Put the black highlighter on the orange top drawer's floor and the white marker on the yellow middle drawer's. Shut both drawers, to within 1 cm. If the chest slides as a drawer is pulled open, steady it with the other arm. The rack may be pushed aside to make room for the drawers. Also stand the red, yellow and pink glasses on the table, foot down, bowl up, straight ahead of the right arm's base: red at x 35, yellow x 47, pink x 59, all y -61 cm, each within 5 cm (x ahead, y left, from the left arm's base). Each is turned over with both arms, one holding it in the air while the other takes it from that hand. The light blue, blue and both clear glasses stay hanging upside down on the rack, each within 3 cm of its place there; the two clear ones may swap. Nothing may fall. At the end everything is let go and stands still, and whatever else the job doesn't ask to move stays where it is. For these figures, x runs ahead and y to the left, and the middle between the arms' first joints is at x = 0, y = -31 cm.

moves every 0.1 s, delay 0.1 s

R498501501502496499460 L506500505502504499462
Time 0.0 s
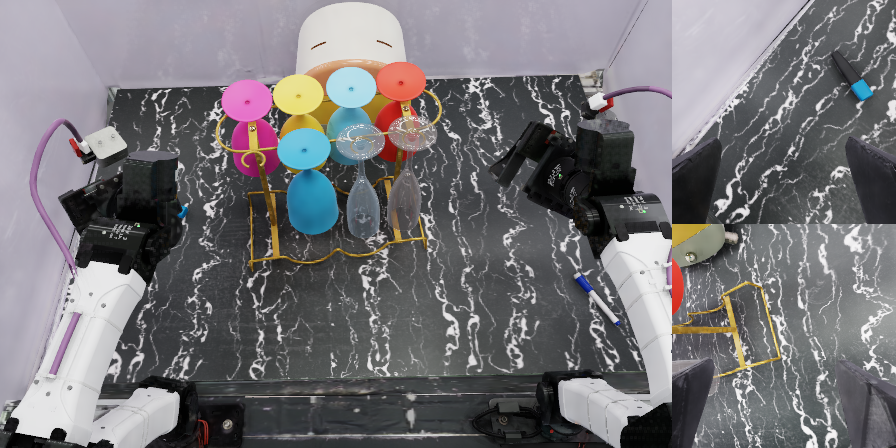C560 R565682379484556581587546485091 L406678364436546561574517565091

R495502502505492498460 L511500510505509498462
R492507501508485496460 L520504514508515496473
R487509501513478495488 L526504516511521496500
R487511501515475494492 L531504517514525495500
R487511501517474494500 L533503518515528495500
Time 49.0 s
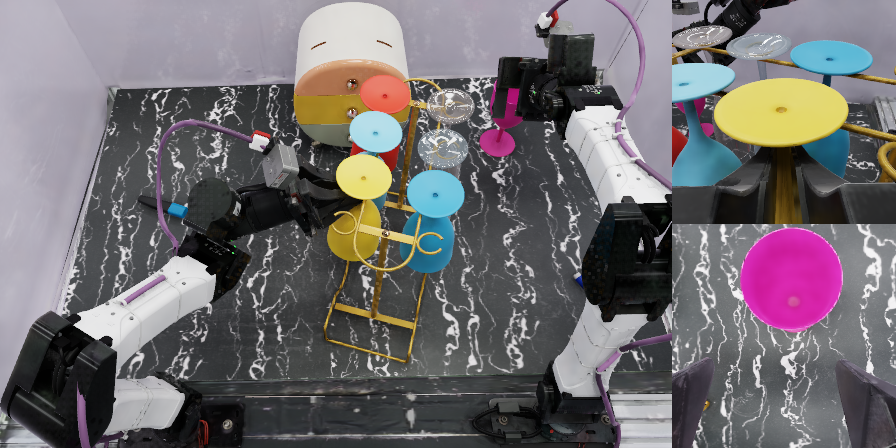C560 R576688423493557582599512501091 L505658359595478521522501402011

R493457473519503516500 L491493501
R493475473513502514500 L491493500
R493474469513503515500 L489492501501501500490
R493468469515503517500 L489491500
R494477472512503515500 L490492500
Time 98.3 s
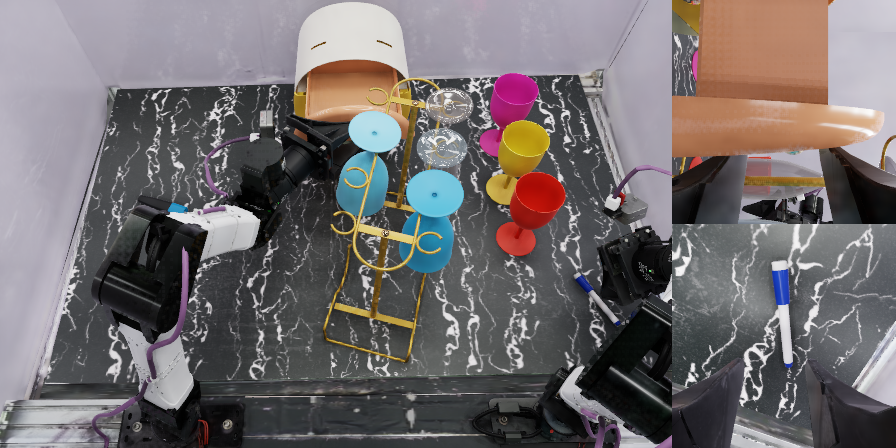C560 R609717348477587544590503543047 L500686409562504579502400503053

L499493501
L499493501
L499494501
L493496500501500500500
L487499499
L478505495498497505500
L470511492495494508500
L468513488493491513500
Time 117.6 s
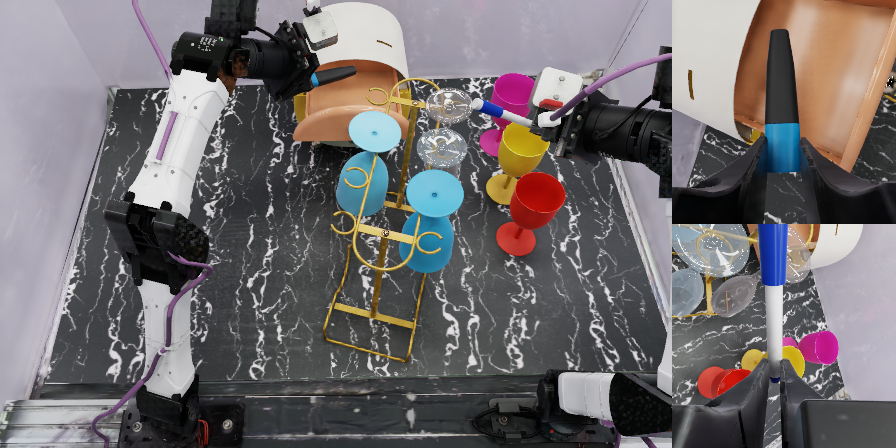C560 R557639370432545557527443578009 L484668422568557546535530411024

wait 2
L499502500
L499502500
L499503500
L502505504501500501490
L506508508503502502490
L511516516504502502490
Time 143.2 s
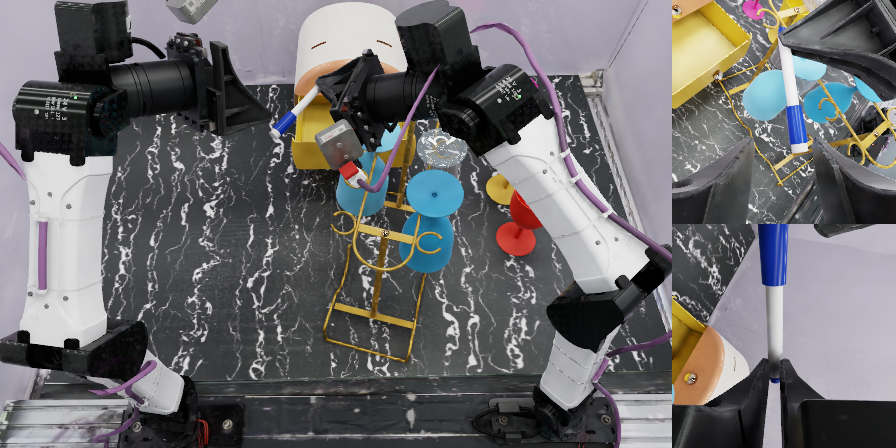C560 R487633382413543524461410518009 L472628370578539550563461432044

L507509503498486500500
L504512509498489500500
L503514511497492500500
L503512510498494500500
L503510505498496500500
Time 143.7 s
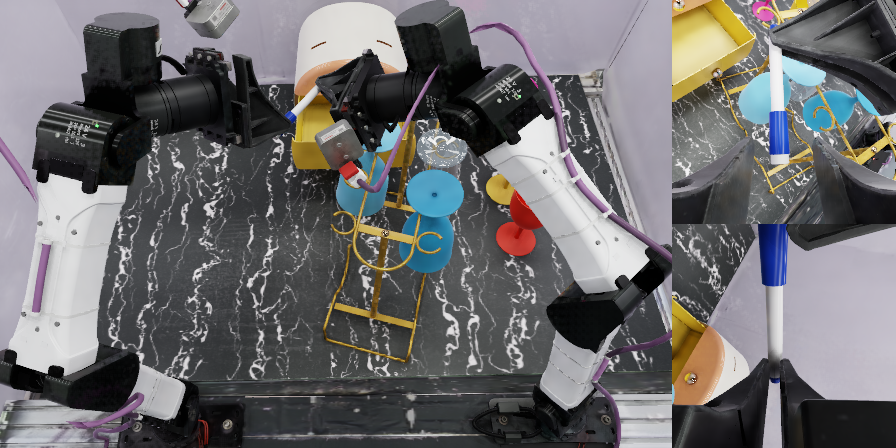C560 R487633382413543524461410518009 L477631369573540555568461438044

L501509502498497500500
L501508499498497500500
L500508499498497500500
L499508499498497500500
L498507500498497501500
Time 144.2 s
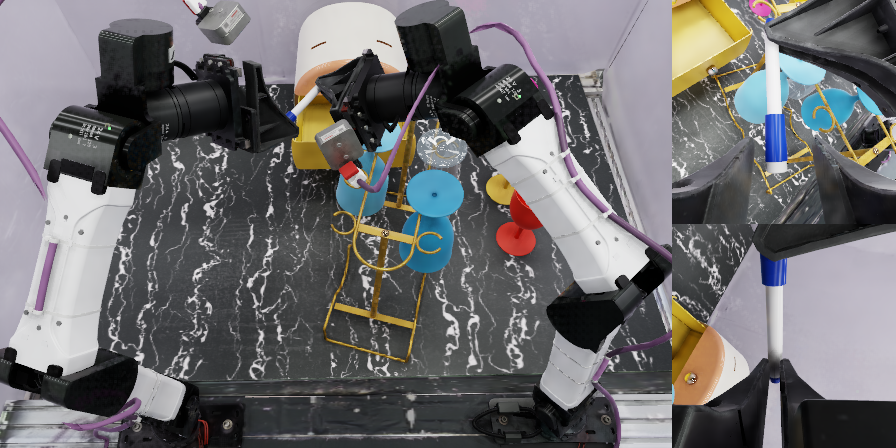C560 R487633382413543524461410518009 L479633369574541554568460438044

L497506502498497501500
L497505502498497500500
L497505502498496500500
L497505502498496500500
L497505502498497500460
L497504502498497500460
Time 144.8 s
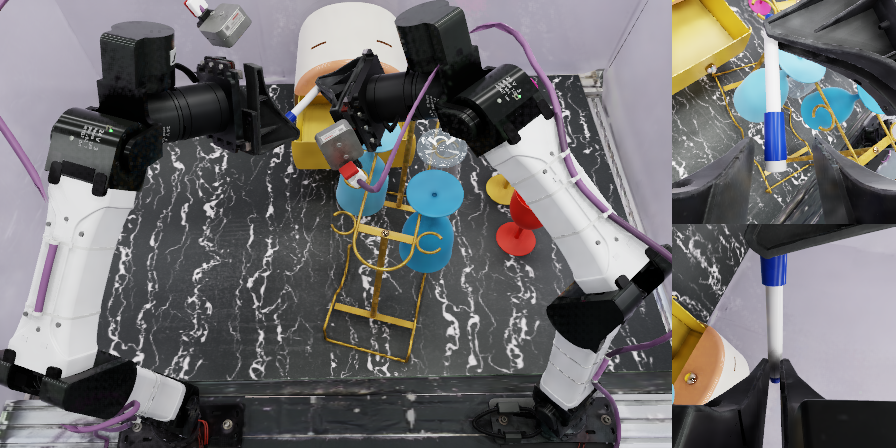C560 R487633382413543524461410518009 L479634368573542554568460439032

L497502502499498500468
L498501501499498500486
L499501501499499500486
L499501500499499500486
hold
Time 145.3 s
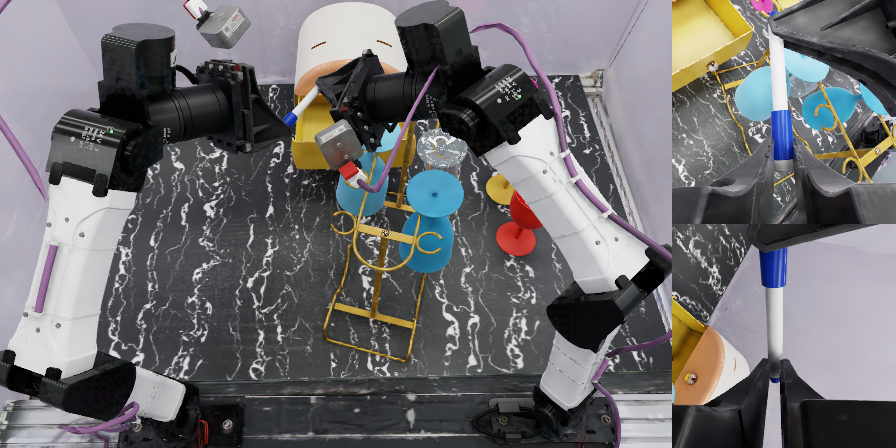C560 R487633381413543524461410518009 L479635369573542555569460440014

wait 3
R500500500500500500532
R501500500500500500532
R500500500500500500529
hold
hold
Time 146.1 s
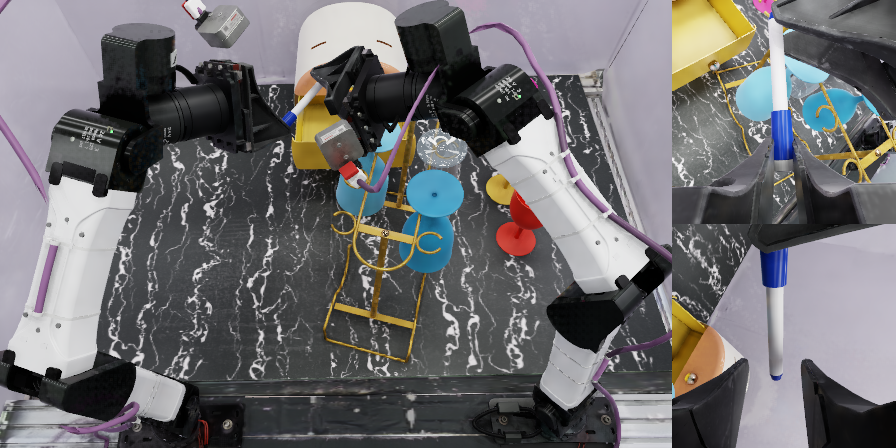C560 R487633381413543524461410518040 L478635369572542555569459441014

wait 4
R509499497499500500500
R517498493497499499500
R531494489495501501520
R542487485493503502520
R545485484493504503515
R546486483490507505500 L500504504502504503490
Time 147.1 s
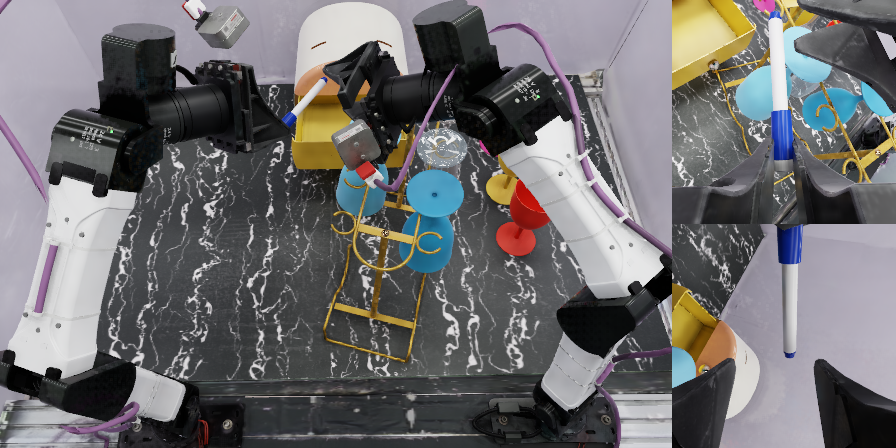C560 R494632380413544524461410521059 L478635369572542555570459441014

R545495485485510506500 L499508508504507505490
R540504489482510505500 L499509509505509506490
R540506491481512505500 L497518522506510509490
R539508491480512506500 L496526533506511511490
R535510491481511505500 L497527536506511511490
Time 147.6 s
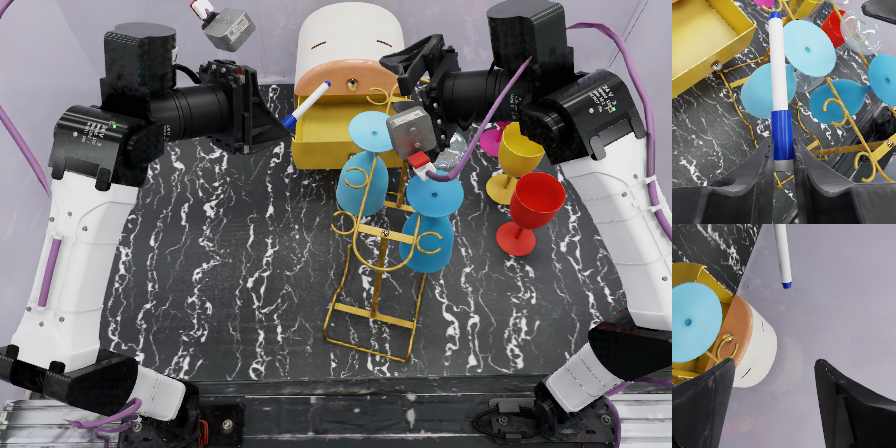C560 R511628377414541530470411535060 L478638370574544551567465434014

R535509490482511506500 L498528538507511512490
R533507489483511506500 L499525537509512512490
R534509489482512506500 L499522537511512512490
R535509490482513507500 L501523539512512513490
R535510490482513507500 L502527540512512513490
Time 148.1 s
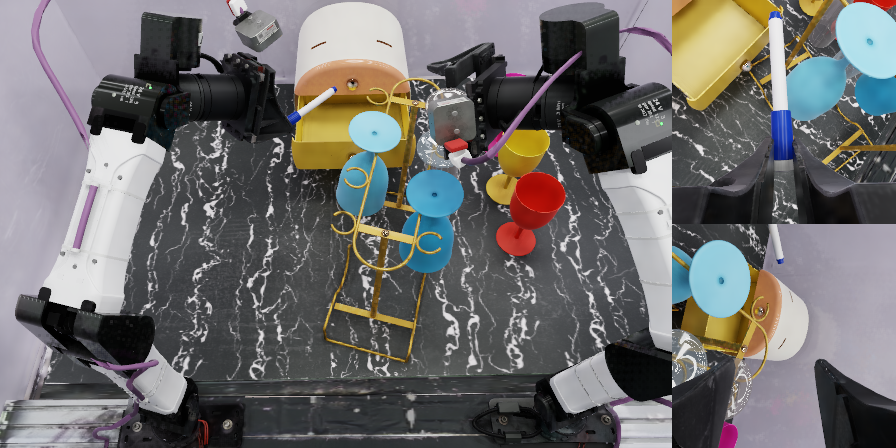C560 R525629375417541537482417552060 L478650383573553544562478425014

R533512490482512507500 L504526538511511513490
R532511490483513507500 L505527539512511513490
R531513489483513508500 L506526540513511513490
R529514489484513508500 L505524539513510513490
R530513489484513508500 L506525541513510513490
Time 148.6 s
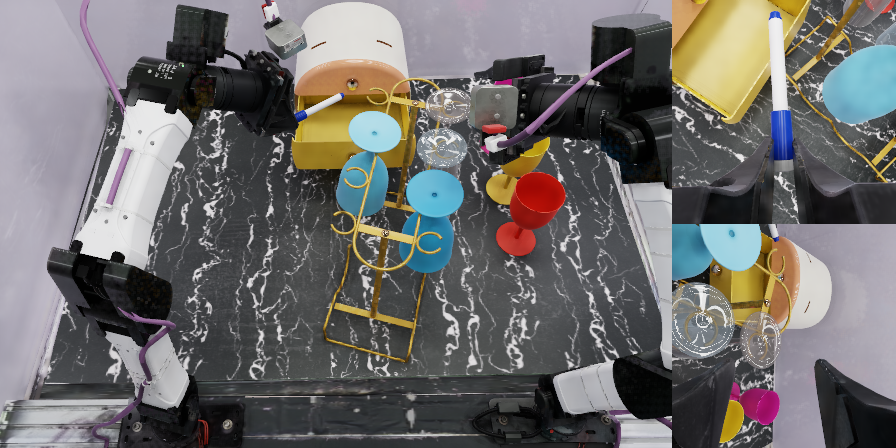C560 R539632373421542546498424565060 L479663395570560539553493416014

R530513489485514508500 L508526541514511514490
R528513490485513508500 L508525539513510513490
R527516490485513508500 L508527539513510514490
R526514490486513508500 L508528540513510514490
R523514491487512507500 L507526539513510513490
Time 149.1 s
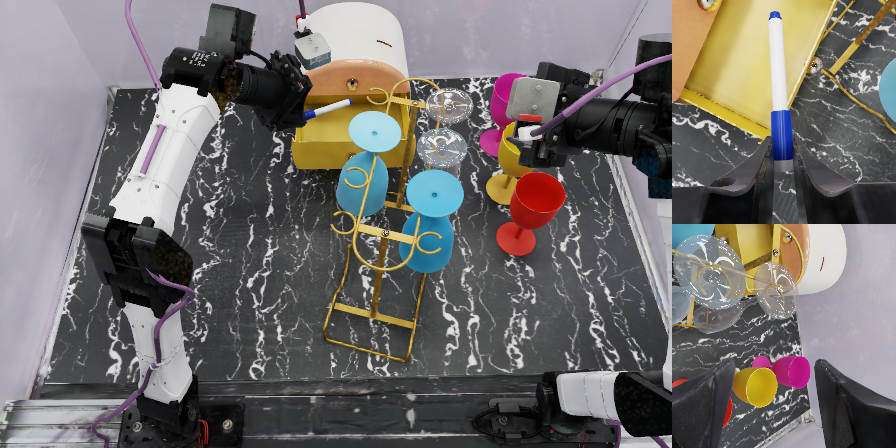C560 R551635371428542555515433572060 L481675407565566537542508410014

R519512492489509506500 L508528540513509514490
R514510494491507505500 L509529541512508514490
R510509495492505505500 L509525538512506513490
R505508496494503504500 L513526536511504512490
R502506496495501503500 L515528534510503511490
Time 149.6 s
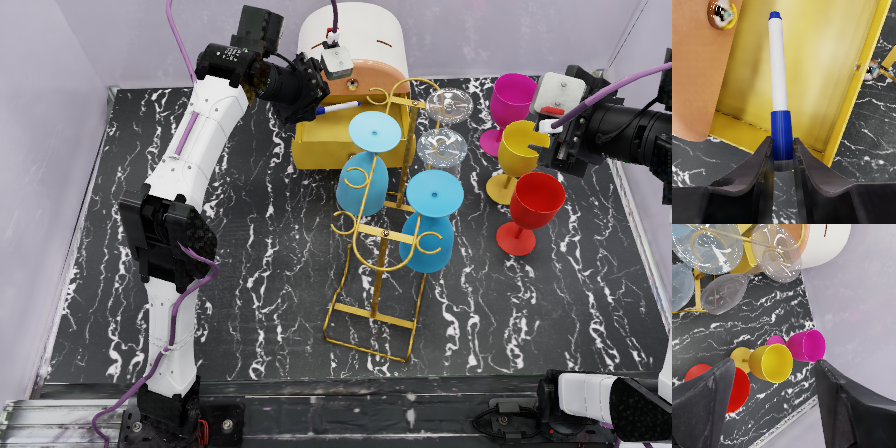C560 R558637370433544560526438574060 L484686419559572537530523407014

R500505497496501503500 L513518528509501508490
R500503497496500503500 L514519527508501505490
R500504498496501503500 L511519523506500503490
R500503498496500503500 L509513522506499501490
R500503498497500502500 L509517520504499501490
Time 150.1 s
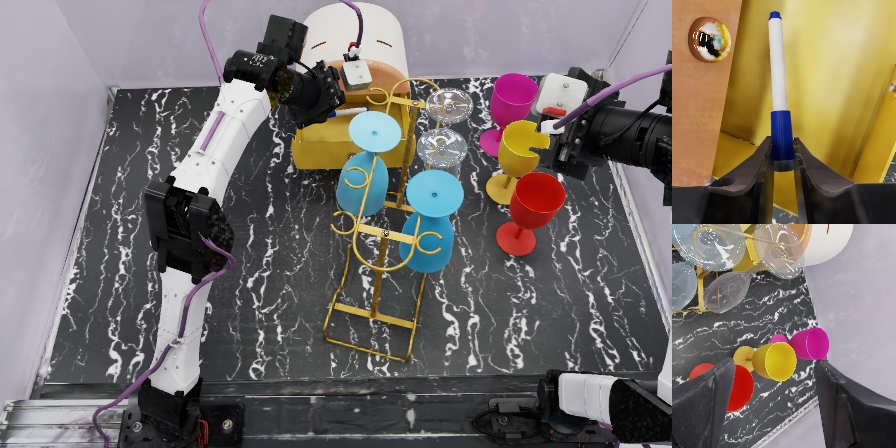C560 R559637369433544560527439575060 L489695425554575539526530408014

R500503499497500502500 L508517518503500500490
L508517516
L507513514
L506511512
L505512511
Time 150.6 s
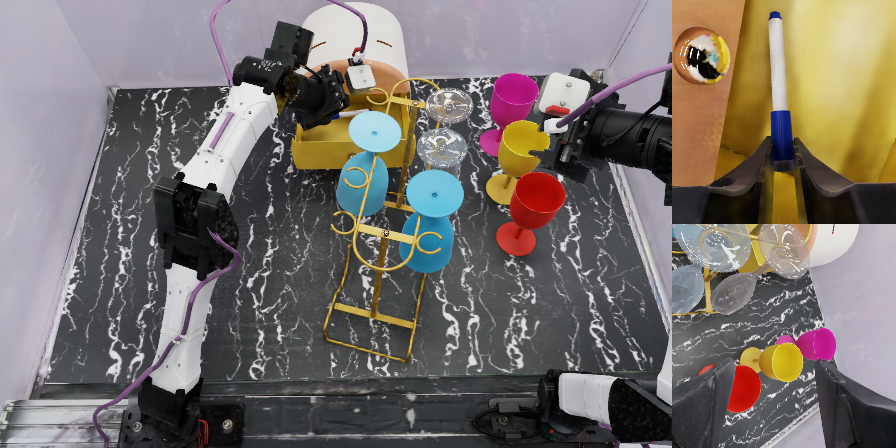C560 R558638368432544559528442576060 L490700428554574540526531408014

L505515510
L505518508500500501490
L505519507
L504520507498500502490
L504517506
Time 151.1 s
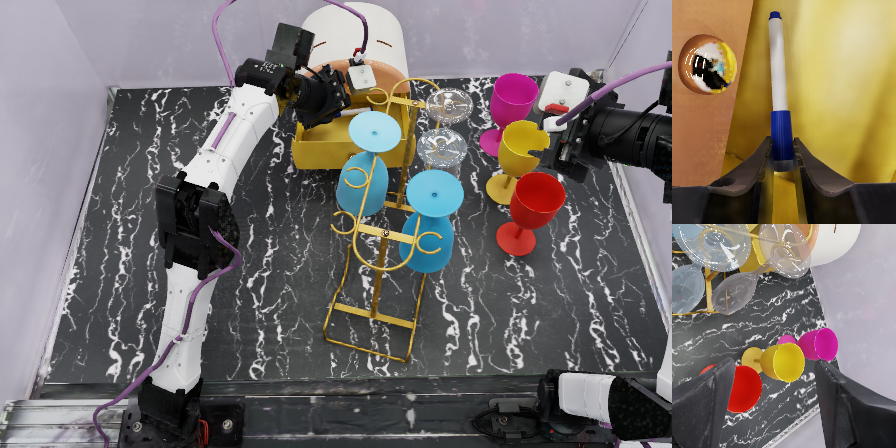C560 R559639369432545558528443577060 L491702430554573541526532409014

L503514505
L502509503
L502503502
L502503502501500501514
L502503502501500501510
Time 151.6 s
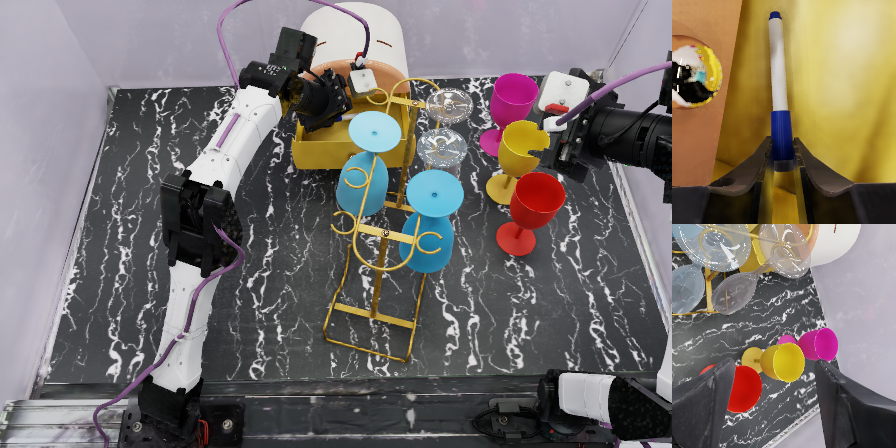C560 R559639369432545558528443577060 L491705431554574540526531408014

L502503502501500501509
L501503503
L500503503
L500502503
L500502503
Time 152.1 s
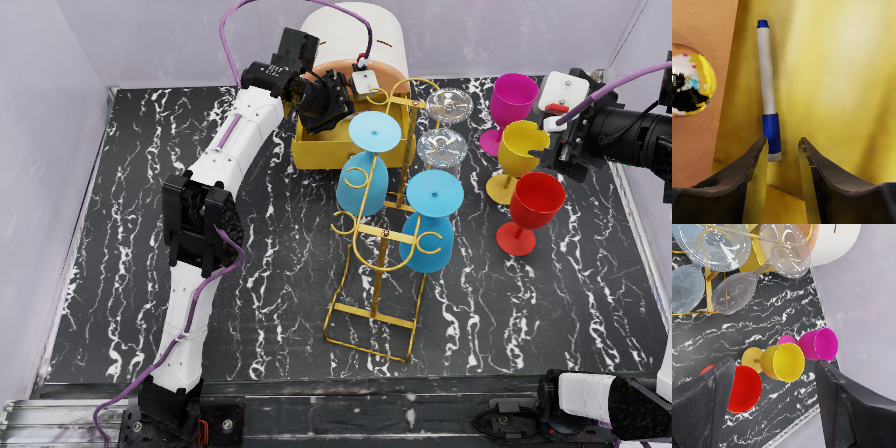C560 R559639369432545558528443577060 L492705431553575540525531408024

L500501502
hold
L500498501
L500498501
hold
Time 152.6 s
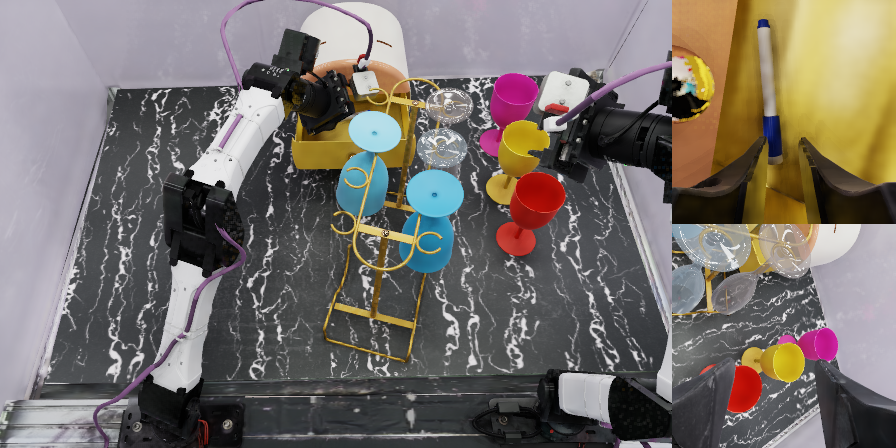C560 R559639369432545558528443577060 L492706431553575540525531408024

hold
L498496497499500500500
L496493493498500500500
L493481489498499499500
L491470484499499498500
L490453480501497494500
L491435476504495489500
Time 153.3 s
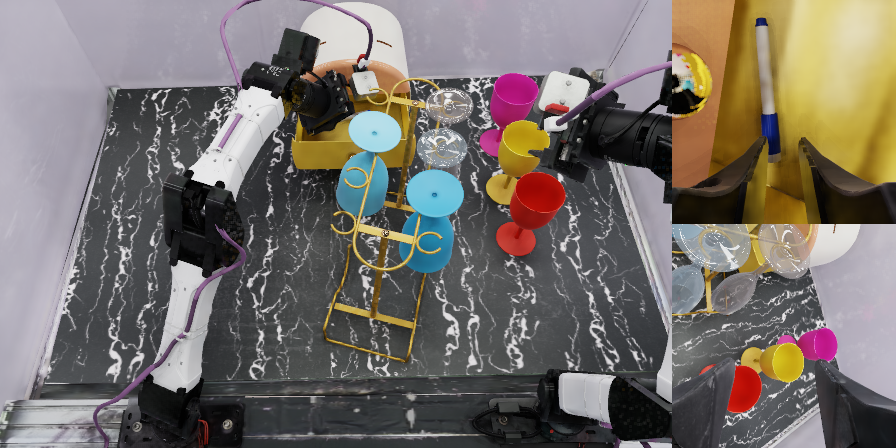C560 R558638369432544558528442577060 L492705430553575540525531408024

L489426471506492483500
L488425470508490478500
L489434473508487473500
L491444477508486471500
L497460475505486470476
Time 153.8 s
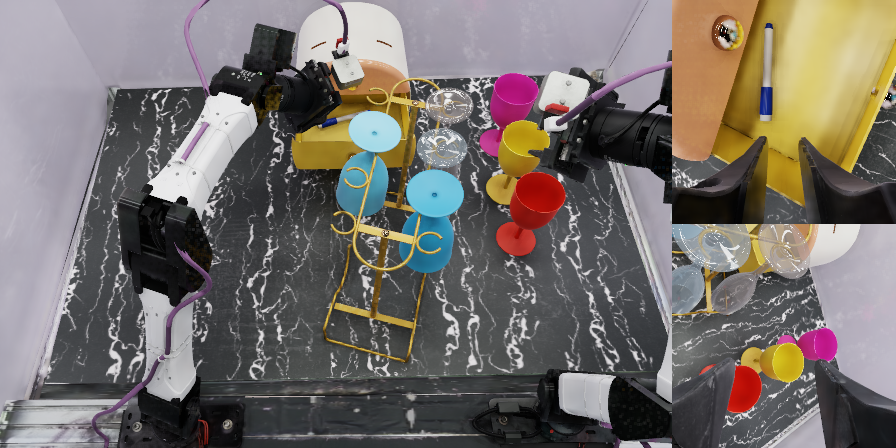C560 R558638369432544558528442577060 L488687420559564549538531413024

L501471471503487470476
L505486468502487470485
L507495467502486470500
L508493477502489475500
L509499487504487476500
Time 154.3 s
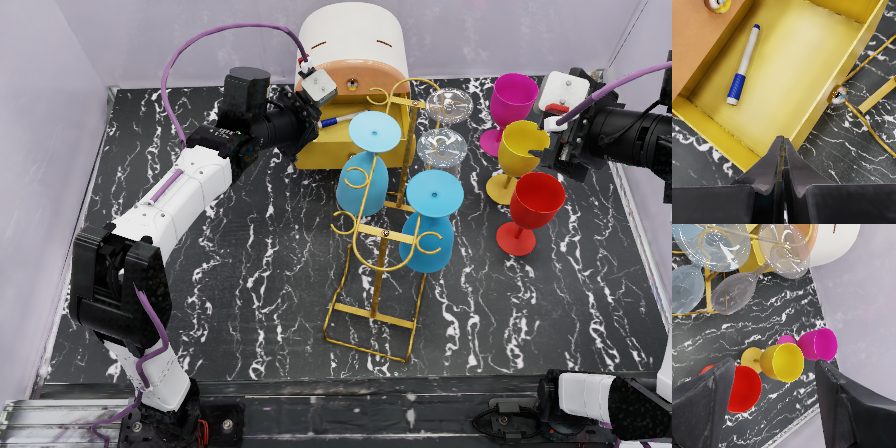C560 R558638369432544558528442577060 L486688407565548559559516421000

L510504495506486476500
L505507495505487480500
L502512502503489485500
L499508512503490488500
L498513516502491491500
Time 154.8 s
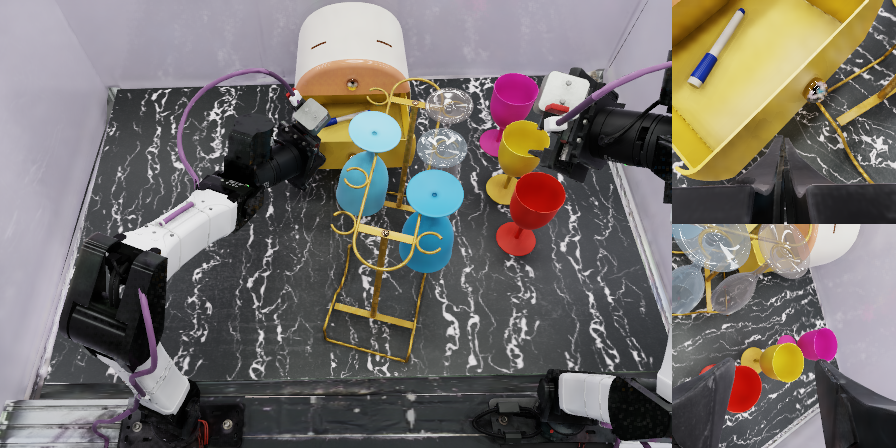C560 R559638369432544558528442577060 L488696404565536567570505429000

L497527523497494496500
L497533530493497499500
L498522525494498499500
L495504534497498498500
L493494538
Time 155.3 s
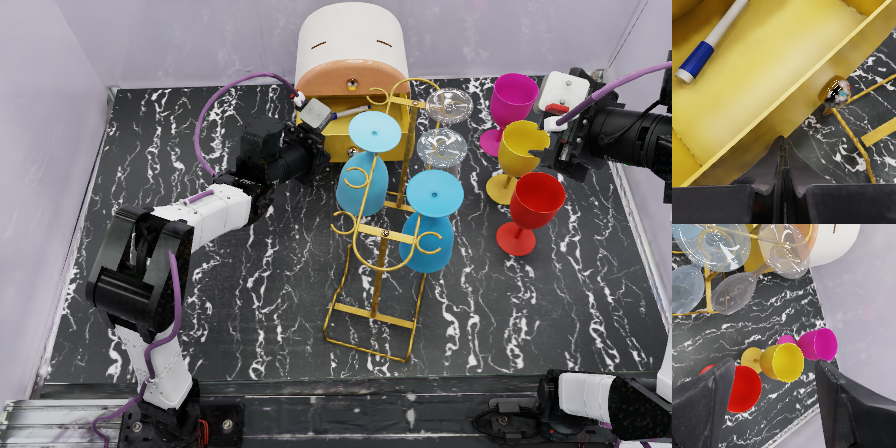C560 R559638369432544558528442577060 L490706413563537568573501431000

L495493534
L494497534
L494501531
L495500529498499499500
L494500527
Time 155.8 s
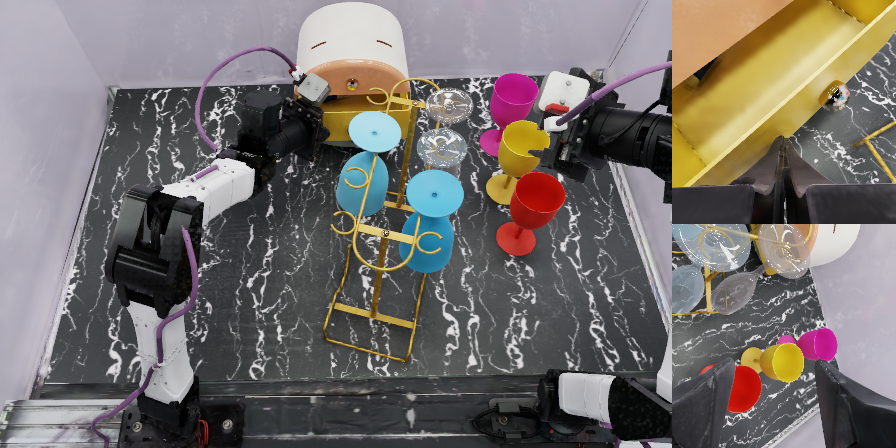C560 R559638369432544558528442577060 L489704427563535569574500432000

L494501520
L494500518
L494500515499499500500
L494499511
L494499506
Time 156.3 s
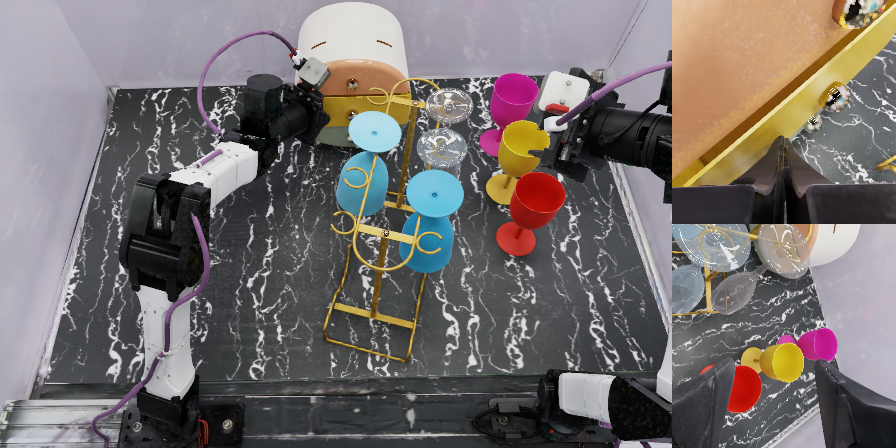C560 R559638369432544558528442577060 L489704435563534570574500433000

L494499504
L494500503
L493500503
L493500502
L494500502
L489495498502497499500
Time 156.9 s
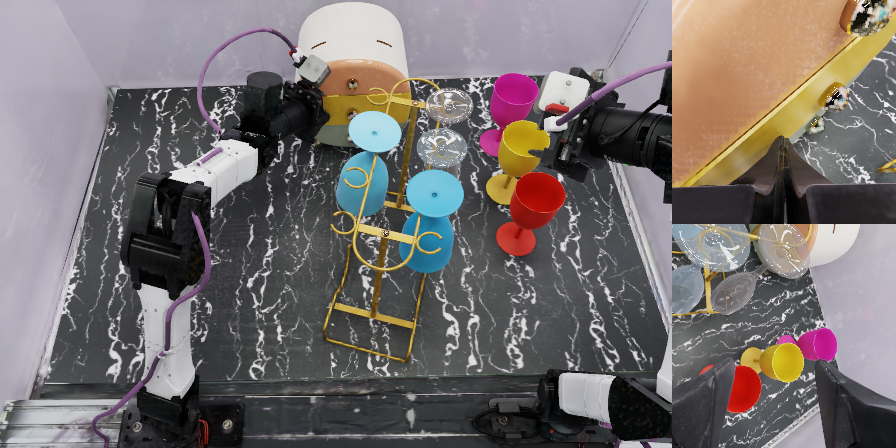C560 R559638369432544558528442577060 L489704436563535569574500433000

L487489492504494498500
L484483483506489497540
L482473474508483495540
L485459472511482493540
L490451476513483492522
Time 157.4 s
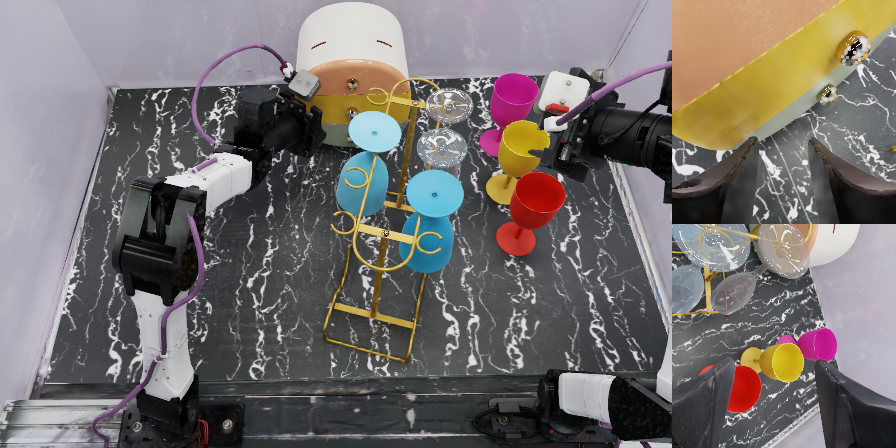C560 R559638369432544558528442577060 L482709431556537574580500440039

L496455480513486492519
L498468482510488493510
L498480486506491494500
L498485486504494495500
L499485487503496496500
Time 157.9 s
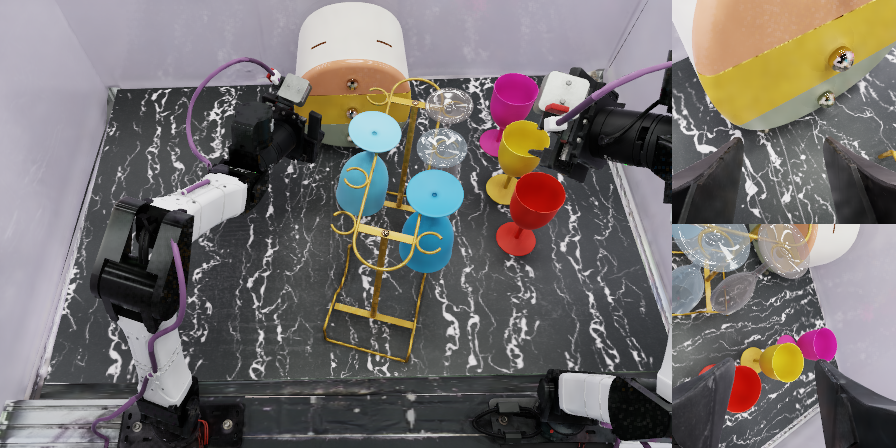C560 R559638369432544558528442577060 L480700425546528584587502451059

L501484484503498496500
L503484483503499496500
L504485482503499496500
L504486483503499497500
L504486486503499497500
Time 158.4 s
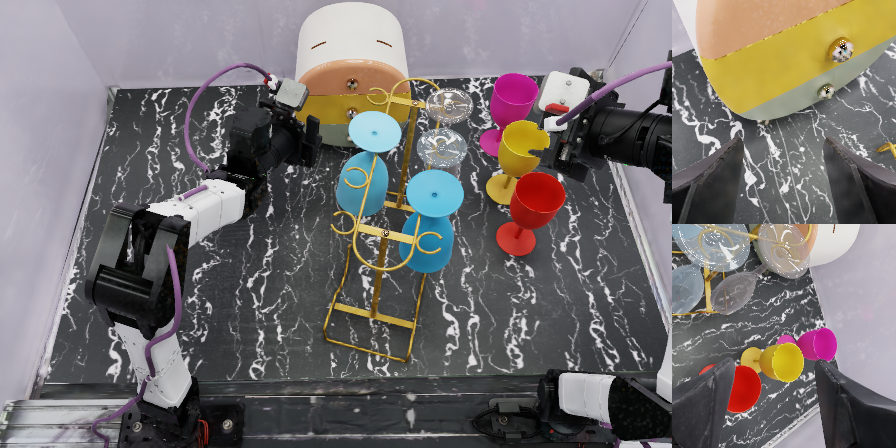C560 R559638369432544558528442577060 L479700423545529585588502452059

L503486489503499496500
L503486491503499496500
L503487491503499496500
L503486491503499496500
L503487491503499496500
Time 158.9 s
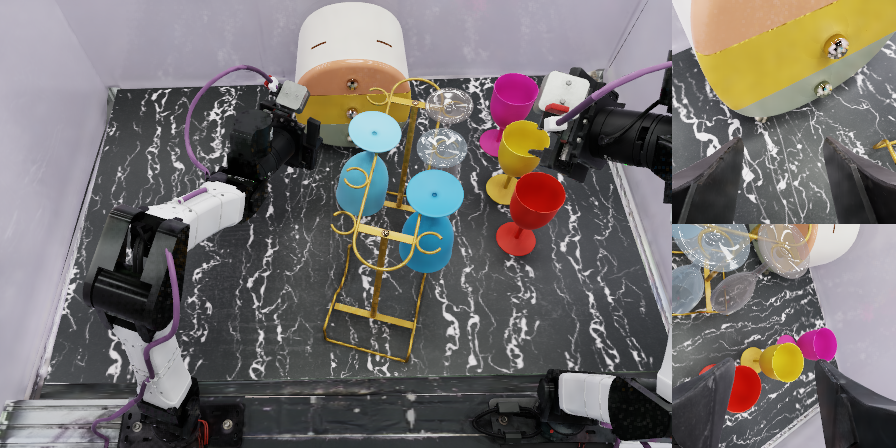C560 R559638369432544558528442577060 L479700421545529585588502453059

L503487492503499497500
L502489496503499498500
L501494499
hold
L499505500
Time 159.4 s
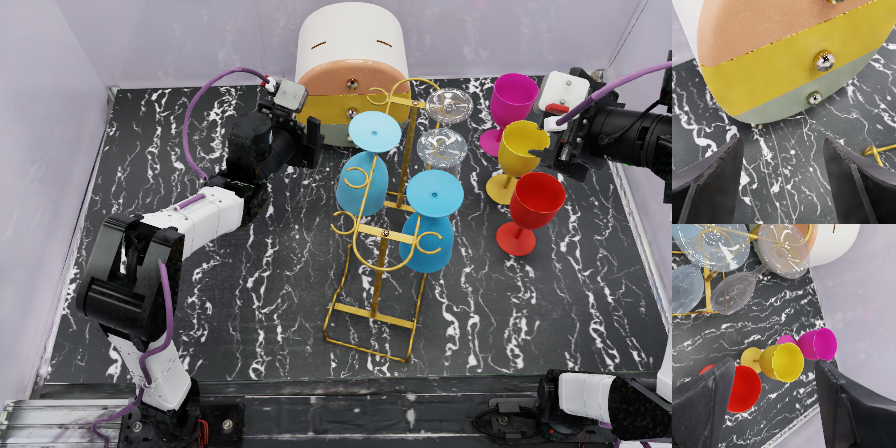C560 R559638369432544558528442577060 L480695420545524586588501453059

L499506500
L500505500
L500504500
L500504500
L500504500
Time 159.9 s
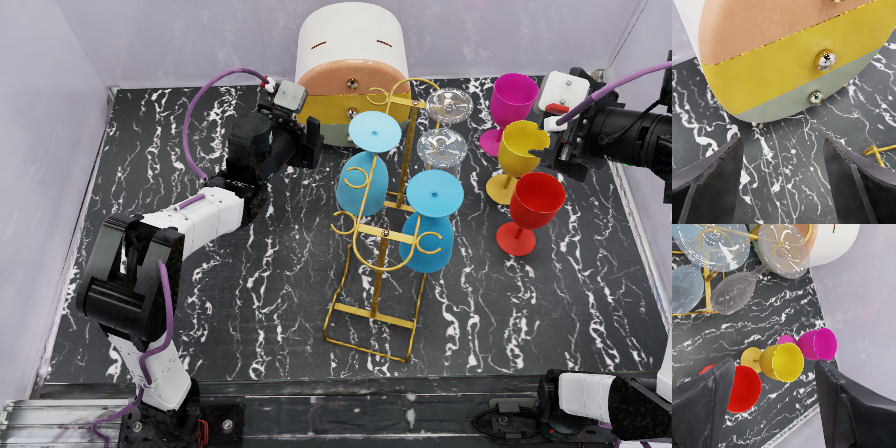C560 R559638369432544558528442577060 L480696419545524586589501454059

L500504500
L500504500
L500504500
L500504500
L500504500
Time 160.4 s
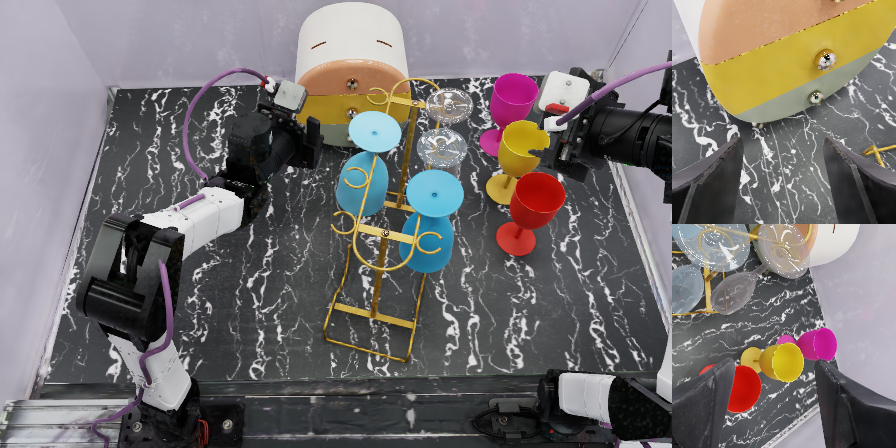C560 R559638369432544558528442577060 L480696419545524586589501454059

L500503500
L500504500
L500503500
L500503500
